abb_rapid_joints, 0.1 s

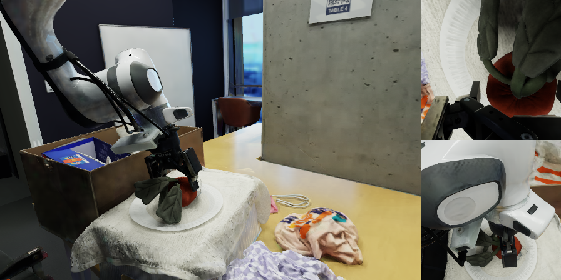R joints -5 30 5 -116 -34 146 28, 617 -28 186, 10 -26 -96, 1 97 -26, 89. Camera 173 -404 481, 81 52 -27, 53 -85 -4
MoveAbsJ [-5.0,29.7,5.5,-115.7,-34.2,146.4,27.9], vmax, fine, tool0;
g_MoveTo 88.6;

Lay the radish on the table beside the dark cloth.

MoveAbsJ [-4.6,29.7,5.2,-115.8,-34.3,146.6,27.6], vmax, fine, tool0;
g_MoveTo 48.7;
